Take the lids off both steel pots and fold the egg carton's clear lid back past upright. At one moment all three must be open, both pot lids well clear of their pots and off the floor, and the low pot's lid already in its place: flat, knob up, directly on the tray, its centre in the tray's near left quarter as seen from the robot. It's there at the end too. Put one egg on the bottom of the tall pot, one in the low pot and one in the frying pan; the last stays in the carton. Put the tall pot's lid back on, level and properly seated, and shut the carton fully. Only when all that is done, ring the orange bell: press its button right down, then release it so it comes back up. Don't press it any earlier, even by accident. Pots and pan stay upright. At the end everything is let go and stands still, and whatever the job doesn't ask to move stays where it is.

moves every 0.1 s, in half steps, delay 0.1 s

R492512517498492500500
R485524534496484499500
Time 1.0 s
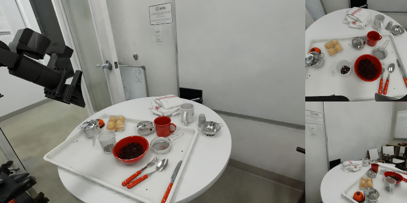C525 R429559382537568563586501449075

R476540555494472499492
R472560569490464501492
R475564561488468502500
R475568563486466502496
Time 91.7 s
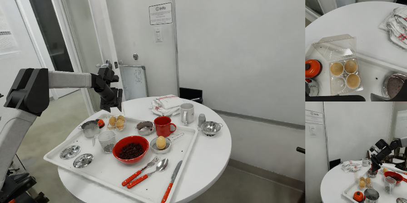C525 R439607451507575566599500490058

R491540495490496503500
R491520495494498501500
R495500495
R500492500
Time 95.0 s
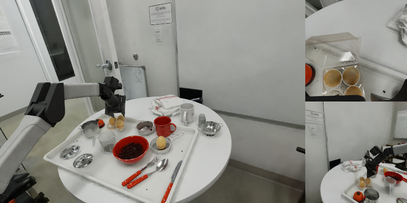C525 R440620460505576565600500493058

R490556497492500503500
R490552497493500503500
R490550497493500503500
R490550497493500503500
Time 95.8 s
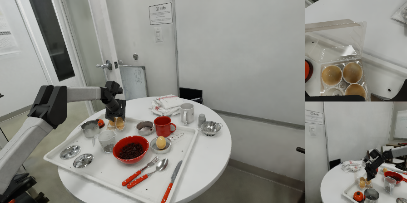C525 R438627458503578562600502493058

R503488507
R503484507
R501490504
R502490502
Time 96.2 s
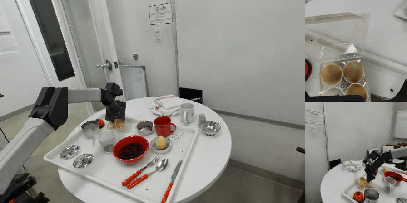C525 R438628459503579562600502493058

R502490502
R502490502
R502490502
R502492502
R502492502
R502492502
R502492502
R502492502
R502492502
R502492502
R502492502
R502492502
R502494502502500500467
R502494502502500500467
R502494502502500500481
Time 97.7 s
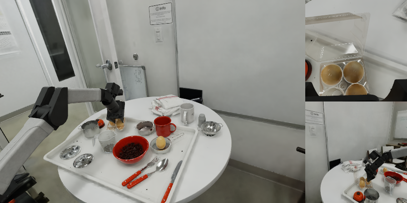C525 R438628459503579562600502493036

R502494502502500500490
R502494502502500500491
R502494502502500500491
R502494502
R500494502
R500494502
R500496502
R500496500
R498496502
R498496502
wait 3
R501476504504500499490
R503456508507500497490
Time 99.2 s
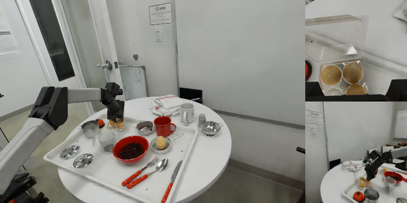C525 R438627459503578563600501493036

R504430513511500495490
R506414515513500494490
R511402506509502495490
R515396494507504497490
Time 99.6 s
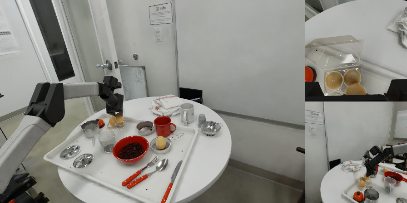C525 R439614462506573569600499493036

R533424468500516500490
R547454440493526503490
R545492440489524505490
R558526429487530506490
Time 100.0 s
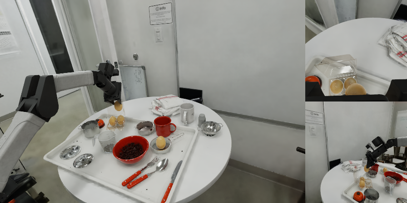C525 R443597460510568573599499487036

R567546427485536506490
R558552429485534506490
R568534435490538503490
R575516438496540499490
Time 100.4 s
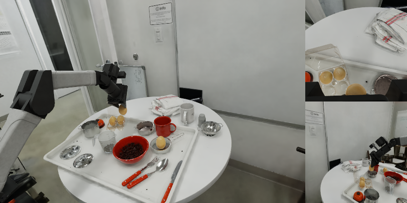C525 R450602450517573566596502473036

R570504445498536498490
R568504449499534496490
R563510454499532496490
R553522457496528497490
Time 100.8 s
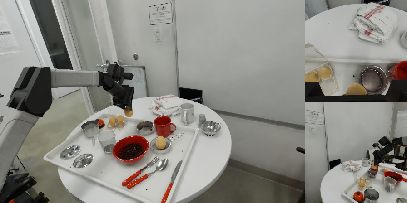C525 R460600443527572564591503458036

R544528460494524499490
R535528467492520499490
R530530474494516499490
R525532479494514499490
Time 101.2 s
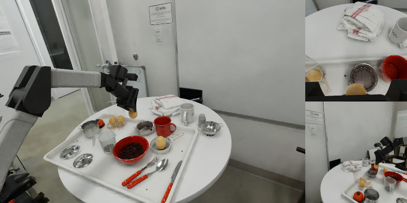C525 R464601440532572562587503451036

R523536481494512499490
R523542479492512499490
R523546479492512501490
R523552477490512501490
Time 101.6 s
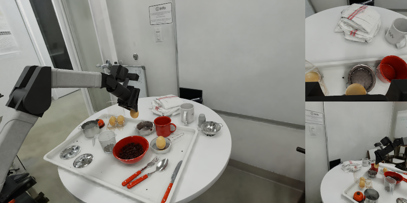C525 R466601440534571562586503449036

R519552478490510501490
R515552480490508501490
R513554480490508503490
R509554479488506502490
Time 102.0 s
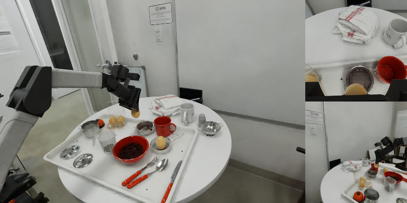C525 R467601440535570562585503448036

R509554479488506502490
R509554479488506502490
R509552479490506503490
R506548483490504503490
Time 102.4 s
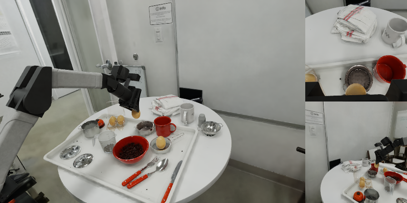C525 R468602438537571560584502446036

R503540490492502503490
R499530496
R496516499
R495500503
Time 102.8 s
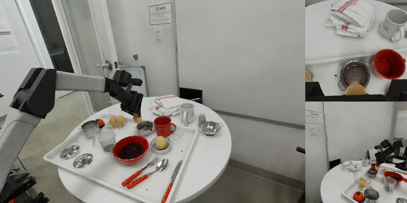C525 R469608437537574557583501445036

R497494504
R497494504
R497494504
R497494504
R497494504
R497494504
R500494502
R500494502
R500494502
R500494502
R500494502
R500494502
R500496500
hold
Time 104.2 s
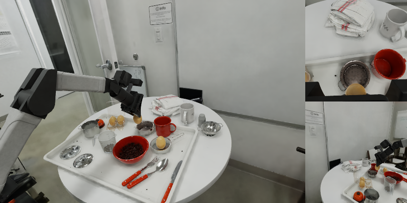C525 R469607437537573557583501445036

hold
hold
R512512518
R525522536
R535540551
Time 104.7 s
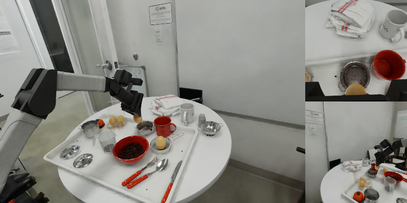C525 R471606440538572558583501445036

R528562544
R513568522491500507490
R502574502489500509490
R495568493491500507490
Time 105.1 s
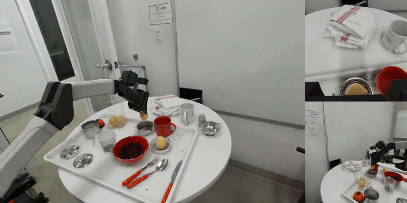C525 R476613448538571559583501445036

R497556495493500505490
R498550500
R500542500
R500538500
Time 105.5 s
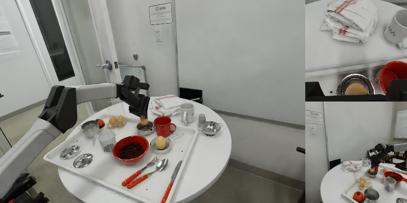C525 R476618447537574557583501445036

R500532502
R501532504
R501538504
R502544502
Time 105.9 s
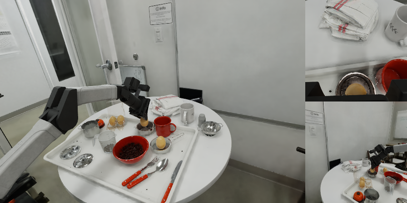C525 R475620447537574556583501445036

R502542502
R502536502
R500536502
R500536500
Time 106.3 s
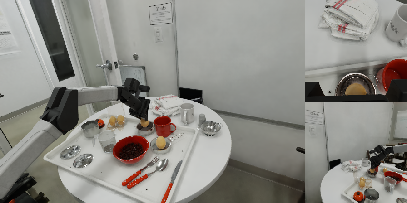C525 R476620447537574557583501445036

R500536500
R498536500
R496534497
R498524498
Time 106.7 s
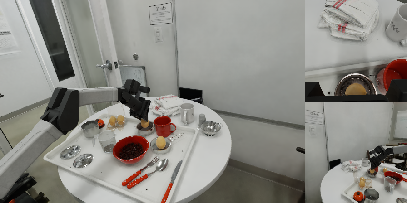C525 R476624447537574557583501445036

R500508500
R503494505
R503486507
R501488504
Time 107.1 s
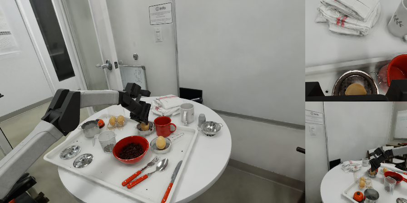C525 R475626447536574556583501445036

R500490502
R502490502
R502490500
R500490500
R500492500
R500492500
R500492500
R500492500
R500492502
R500492500
R500492500
R500492500
R500492500
R500494500
R500494500502500500514
R500494500502500498514
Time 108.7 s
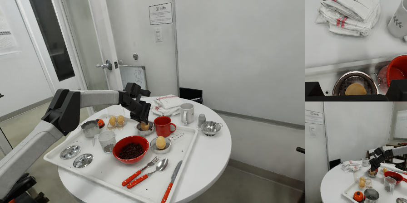C525 R476626447537574556583501445037

R500494500502500498511
R503486505
R509474511507500497500
R509472511507500497500
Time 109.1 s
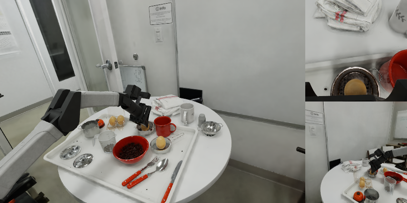C525 R475628446536576555583501445047

R507476511505500497500
R507480509
R505486507
R503492505
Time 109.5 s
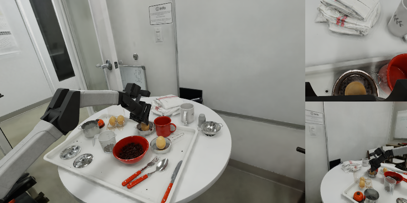C525 R475626447537574557583501445047

hold
hold
R496508497
R495512495
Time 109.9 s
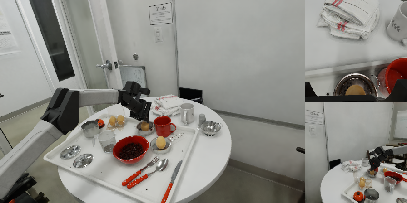C525 R476624448537573558583501445047

R497512493
R497512493
R497512493
R495512495
R497512495
R497512495
R497512493
R497510495
R497510495
R497510495
R497510495
R497510495
R499510496
R499508496
R498508498
R498508498
R498506498
R500506498
R502484502502500498500
R503462507507500497500
R507434509509500493500
R508404513513500492500
R488394516513498492500
R467386522513496492500
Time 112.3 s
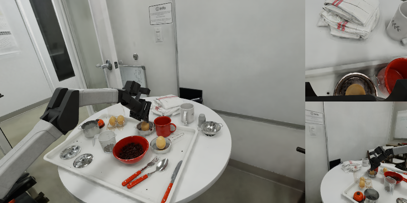C525 R476621447537573558583501445047

R442406522513496492500
R419432529513494492500
R431454529513496492500
R434462535516498490505
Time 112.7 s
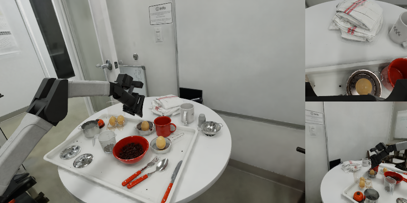C525 R464614448534573559586501449047

R443458534520500489505
R443448532522502487500
R444436537526502486500
R437428546528500486500
